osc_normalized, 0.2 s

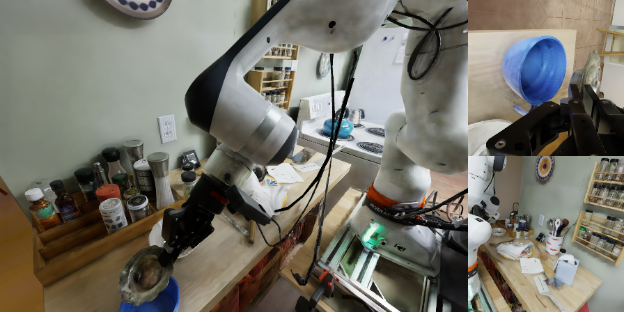R 253 569 141, -1 74 -67, -1 67 74, 10. Camera 21 644 473, 62 -63 -46, -70 -72 4

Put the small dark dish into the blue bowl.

[0.000, 0.000, -0.002, 0.000, 0.000, 0.000, 1.00]
